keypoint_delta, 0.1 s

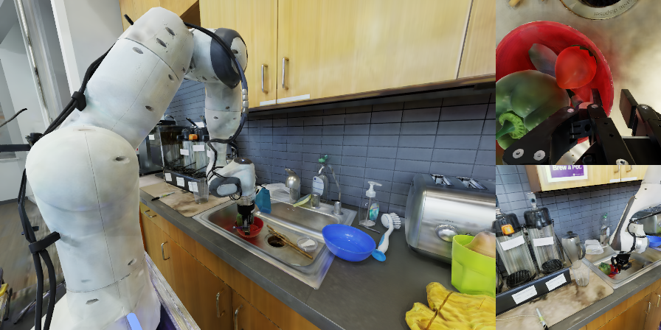R -12 436 696, 2 97 25, -8 25 -96, 25. Camera 367, 0 19 98, 100 2 0

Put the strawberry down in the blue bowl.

R502475494500501496499499505
